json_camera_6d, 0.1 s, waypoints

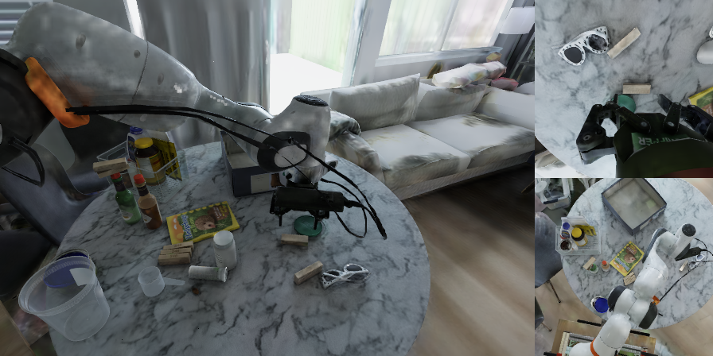R 81 129 701, -1 82 57, -99 -8 9, 87. Camera 567, 0 -82 -57
{"arm": {"position": [0.081, 0.129, 0.701], "rotation": [-0.117, 0.569, -0.814, -0.993, -0.076, 0.090], "gripper": 0.087}}

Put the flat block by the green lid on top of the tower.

{"arm": {"position": [0.080, 0.140, 0.708], "rotation": [-0.123, 0.564, -0.817, -0.992, -0.079, 0.095], "gripper": 0.087}}
